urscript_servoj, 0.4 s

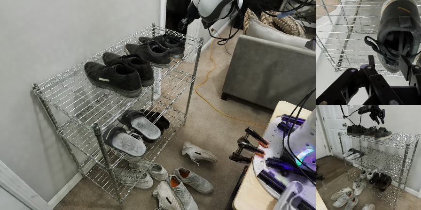R joints -8 13 -6 -121 5 170 -16, 694 -169 287, 56 -15 -82, 5 99 -15, 43. Camera 205 672 659, 43 -58 -69, -79 -62 2
servoj([-0.1318, 0.2294, -0.1021, -2.1073, 0.0785, 2.9651, -0.2732])
rq_move(130)

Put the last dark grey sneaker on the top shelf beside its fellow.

servoj([-0.1158, 0.1539, -0.1225, -2.1840, 0.0442, 2.9544, -0.2528])
rq_move(24)
